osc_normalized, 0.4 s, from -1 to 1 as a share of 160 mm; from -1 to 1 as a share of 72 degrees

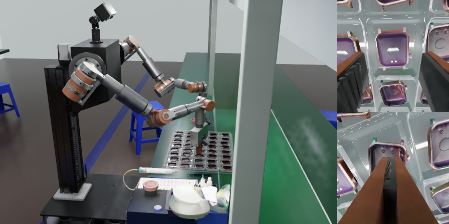R 510 -95 37, 1 0 -100, -36 -93 0, 0. L 521 148 50, 0 0 -100, -3 -100 0, 42. Camera 517 -1776 874, -10 93 -34, 99 10 0

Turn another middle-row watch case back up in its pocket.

[0.010, 0.001, -0.106, 0.004, -0.002, -0.044, 0.17, -0.002, -0.011, 0.064, 0.001, -0.001, -0.008, -0.14]
